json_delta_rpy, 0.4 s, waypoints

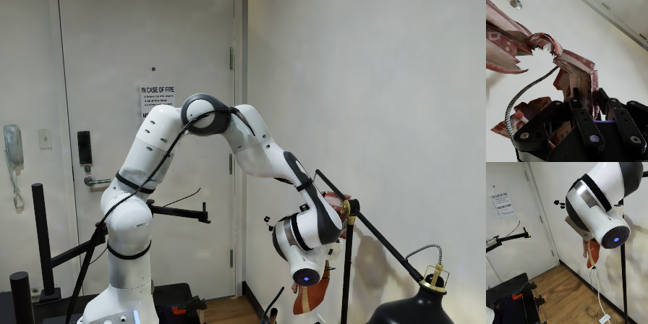R 588 99 304, 45 87 19, -50 7 86, 30. Camera -24 -1216 850, 26 93 -26, 96 -27 0

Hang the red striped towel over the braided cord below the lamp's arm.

{"arm": {"position": {"x": 7.0, "y": 1.2, "z": -7.9}, "rotation": {"roll": -0.3, "pitch": 0.7, "yaw": -0.6}, "grip": 0.00}}
